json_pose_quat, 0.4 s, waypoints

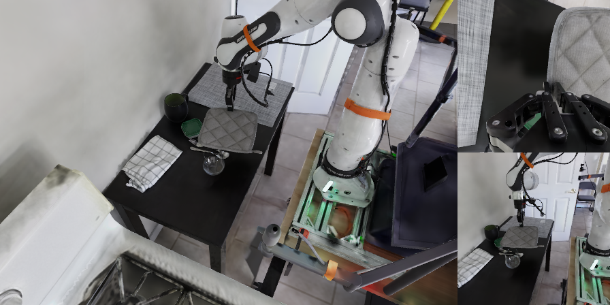R 457 -68 166, -8 22 -97, -24 94 23, 10. Camera 99 758 1043, 25 -56 -79, -91 -42 1
{"arm": {"position": [0.457, -0.068, 0.166], "rotation": [0.027, 0.124, -0.985, -0.116], "gripper": 0.010}}

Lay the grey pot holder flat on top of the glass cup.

{"arm": {"position": [0.464, 0.001, 0.166], "rotation": [0.024, 0.115, -0.985, -0.126], "gripper": 0.000}}
